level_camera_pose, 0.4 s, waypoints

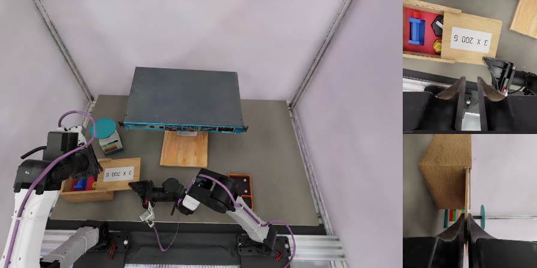R -259 873 341, -100 1 -2, -1 -100 -1, 4. L -335 693 331, -1 81 58, 95 -17 26, 19. Camera 964, 2 82 57, 100 -3 0
R435718335400501498499400499004 L416673333499581558595483526019

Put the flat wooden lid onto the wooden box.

R431719335400500499500400499000 L416673333499581558595483526018
